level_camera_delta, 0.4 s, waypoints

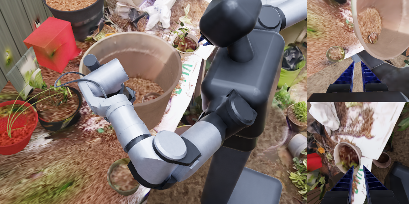R 233 1175 1239, -51 81 28, 82 56 -13, 30. L -93 939 651, 12 94 32, 59 -32 74, 23. Camera 1269, 0 80 60, 100 1 0

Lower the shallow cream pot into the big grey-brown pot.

R479536513500500501499 L500500500500500500499
